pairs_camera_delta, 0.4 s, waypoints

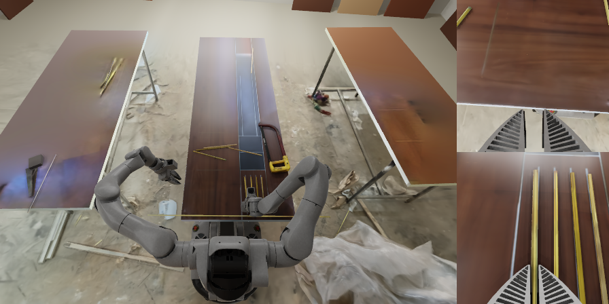R 116 319 1435, -4 20 98, 100 -3 5, 8. L -304 178 1458, 41 50 77, 8 81 -57, 25. Camera 1380, 2 -57 -82

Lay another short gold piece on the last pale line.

R: position x=+0 y=+1 z=+4 rotation rx=+0.2 ry=+0.1 rz=+0.3 grip=-8 | L: position x=-1 y=+0 z=+0 rotation rx=+0.3 ry=-0.3 rz=+0.5 grip=+1
